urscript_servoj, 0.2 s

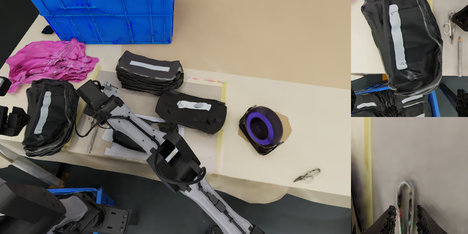R joints 57 156 140 -36 1 63, 356 332 22, 34 51 -79, -1 -84 -55, 23. L joints 58 80 87 -77 20 56, 199 448 248, 45 10 -89, 0 -99 -12, 93. Camera 23 -20 752, 43 7 -90, 16 -99 0
servoj([1.0031, 2.7281, 2.4521, -0.6244, 0.0170, 1.1082]) # right
rq_move(194) # right
servoj([1.0183, 1.3954, 1.5226, -1.3389, 0.3443, 0.9823]) # left
rq_move(3) # left

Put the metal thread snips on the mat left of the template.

servoj([0.9978, 2.5808, 2.3231, -0.5610, 0.0221, 1.1105]) # right
rq_move(195) # right
rq_move(0) # left
